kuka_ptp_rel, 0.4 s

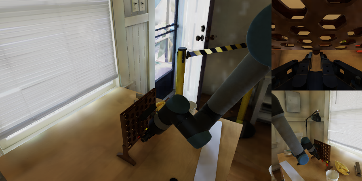R joints -198 -50 115 -188 -85 -8, 672 -53 55, 53 -8 -84, -14 -99 0, 16. Camera 402 486 633, 43 -77 -47, -88 -46 -6

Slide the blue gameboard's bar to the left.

PTP_REL {A1 -0.11, A2 -0.28, A3 0.74, A4 -0.45, A5 0.06, A6 -0.09}
GRIP(0.0)
